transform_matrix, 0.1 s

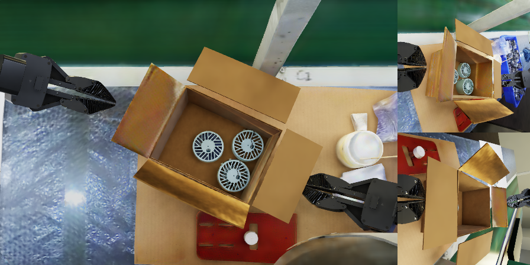R 158 27 111, 26 84 -48, 94 -33 -8, 0. L 300 372 169, -11 -78 -61, -96 25 -14, 0. Camera 147 203 891, 14 2 -99, 1 -100 -2
right matrix: 0.225 0.939 0.259 0.158 0.428 -0.334 0.840 0.027 0.875 -0.078 -0.477 0.111; gripper: 0.000
left matrix: -0.259 -0.959 -0.115 0.300 -0.572 0.248 -0.782 0.372 0.778 -0.137 -0.613 0.169; gripper: 0.000

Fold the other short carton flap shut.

right matrix: 0.192 0.969 0.155 0.163 0.466 -0.229 0.855 0.030 0.864 -0.092 -0.496 0.154
left matrix: -0.257 -0.960 -0.114 0.293 -0.544 0.241 -0.804 0.349 0.799 -0.144 -0.584 0.150
